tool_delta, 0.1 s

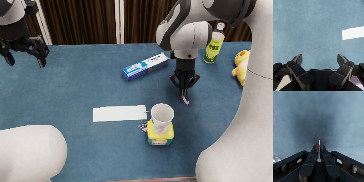R 215 719 615, 4 91 -42, 100 0 10, 3. L -308 464 497, 0 100 -1, 100 0 -8, 85. Camera 747, 2 76 65, 100 -3 0

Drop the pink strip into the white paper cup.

R468493448499506509497
